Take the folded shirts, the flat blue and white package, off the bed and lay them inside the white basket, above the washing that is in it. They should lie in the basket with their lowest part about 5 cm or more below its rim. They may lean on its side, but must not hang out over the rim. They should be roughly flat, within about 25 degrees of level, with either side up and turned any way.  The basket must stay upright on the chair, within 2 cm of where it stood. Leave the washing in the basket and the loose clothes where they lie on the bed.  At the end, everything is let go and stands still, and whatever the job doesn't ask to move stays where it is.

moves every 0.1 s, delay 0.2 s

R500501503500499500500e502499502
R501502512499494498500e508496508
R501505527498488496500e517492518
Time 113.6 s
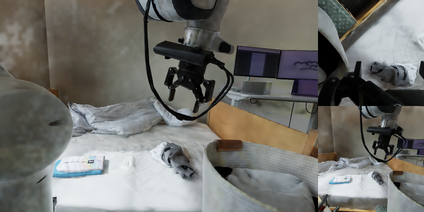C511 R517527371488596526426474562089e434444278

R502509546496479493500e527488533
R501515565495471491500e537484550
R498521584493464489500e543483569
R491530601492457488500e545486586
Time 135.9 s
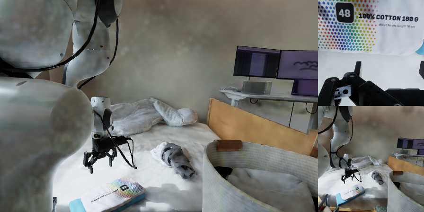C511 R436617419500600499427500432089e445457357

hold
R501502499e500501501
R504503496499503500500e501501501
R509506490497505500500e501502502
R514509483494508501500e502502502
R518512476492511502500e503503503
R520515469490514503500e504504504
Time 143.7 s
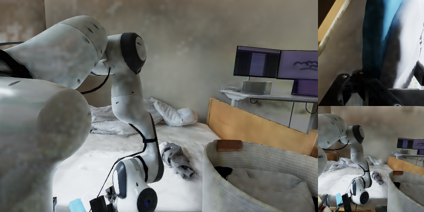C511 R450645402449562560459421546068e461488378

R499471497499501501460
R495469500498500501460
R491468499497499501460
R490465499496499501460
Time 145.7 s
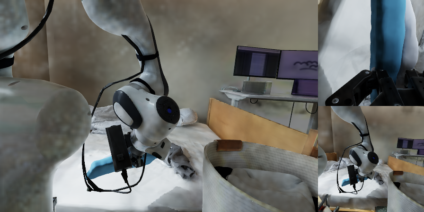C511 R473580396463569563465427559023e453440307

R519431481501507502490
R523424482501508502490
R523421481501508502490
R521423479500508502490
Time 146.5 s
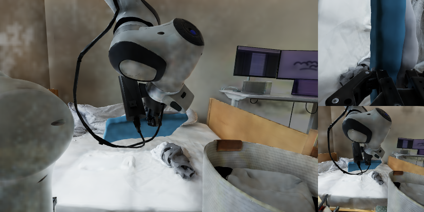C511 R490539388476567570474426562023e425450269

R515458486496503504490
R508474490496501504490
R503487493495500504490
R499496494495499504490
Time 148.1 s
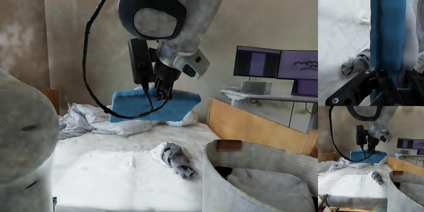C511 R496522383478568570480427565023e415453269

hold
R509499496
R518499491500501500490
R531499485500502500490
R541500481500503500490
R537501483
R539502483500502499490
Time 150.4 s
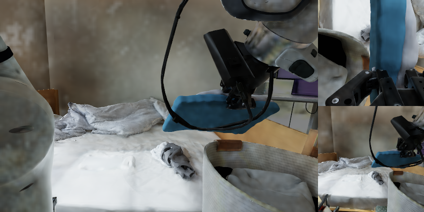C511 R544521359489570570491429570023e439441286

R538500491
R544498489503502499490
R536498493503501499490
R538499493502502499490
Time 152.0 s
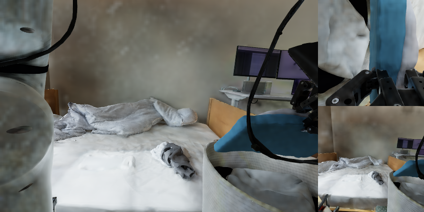C511 R580531343495572569498431572023e470444310

R506534500503501497490
R504528500503502497490
R504524500503502496490
R504522501503502496490
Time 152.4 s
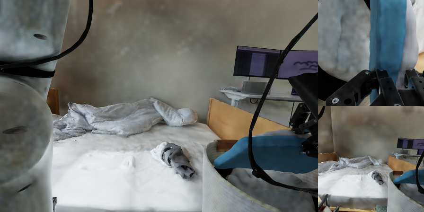C511 R581543343493573568498431573023e476447315

R504519498502502496490
R503519494501502496490
R502524489498502496490
R502529486496502496490
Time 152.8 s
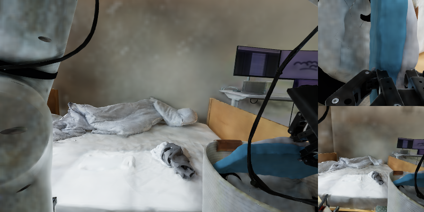C511 R581547344493572569498430572023e478448317

R502535485493501496515
R501541483490501496515
R500548483487500496527
R498551486485500497521
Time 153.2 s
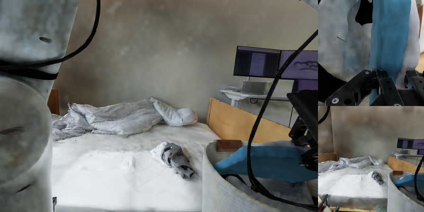C511 R582549342495573568498432573026e479448317

R496547492485499498524
R496543495485499498516
R496531494489500498521
R497521491493501498512
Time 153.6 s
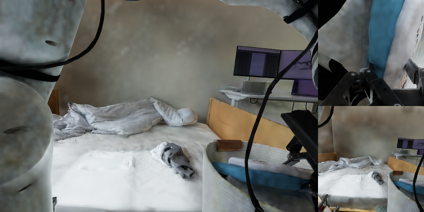C511 R583562339496582558497442582057e482450321

R496512486496502499526
R496505481498502499518
R496493480498502499515
R495482480499501499509
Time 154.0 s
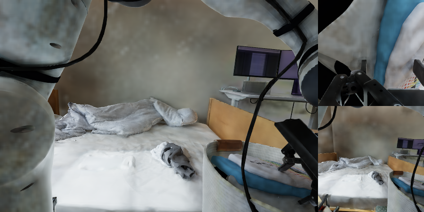C511 R583566339496585553495447585077e482451323

R495459486
R494440492
R494424496
R493417499
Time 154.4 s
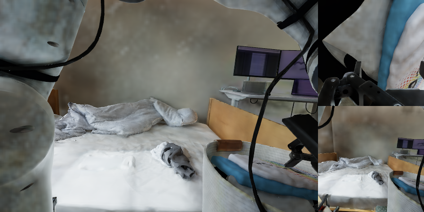C511 R584561334497586550495449586089e480450320

R491440500
R491467501
R491491501
R492505500
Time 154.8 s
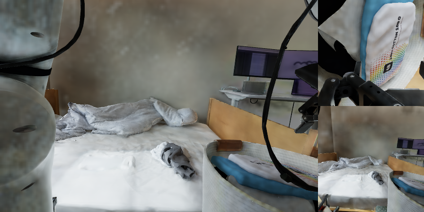C511 R585538333498586552494448586089e472445313

R493508500
R493508500
R494507500
R497504499
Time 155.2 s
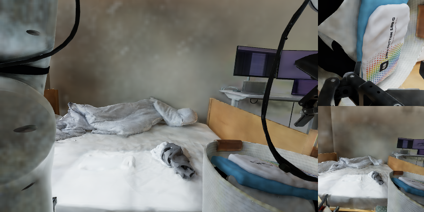C511 R584536333498585552495448585089e471444311

R499502499
hold
hold
hold
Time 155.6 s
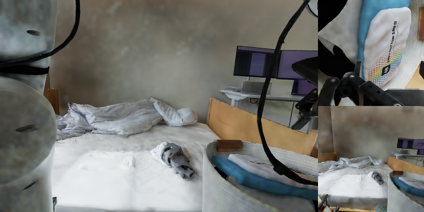C511 R582538333496586552496448585089e471444311

hold
R499498501
R499498500
hold
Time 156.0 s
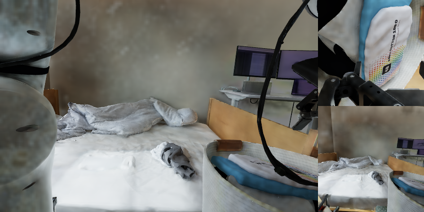C511 R583538333497586551496449586089e470444311

hold
hold
hold
hold
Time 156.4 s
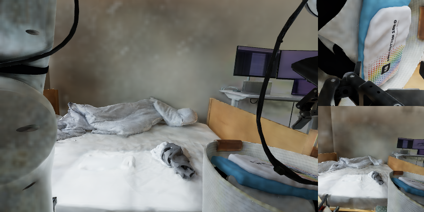C511 R582538333497586552496448585089e470444311

hold
hold
hold
hold
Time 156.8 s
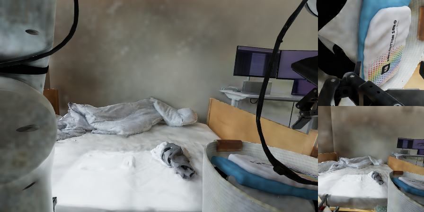C511 R582538333497586552496448585089e470444311

hold
hold
hold
hold
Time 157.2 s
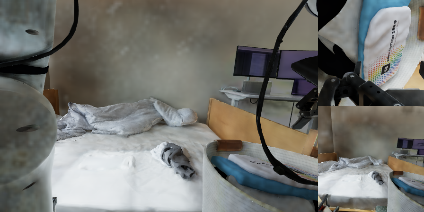C511 R582538333497586552496448585089e470444311

hold
hold
hold
hold
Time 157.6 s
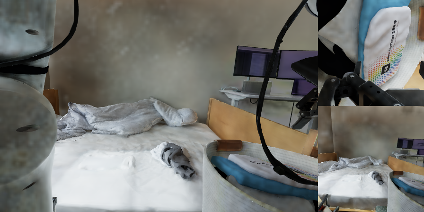C511 R582538333497586552496448585089e470444311

done
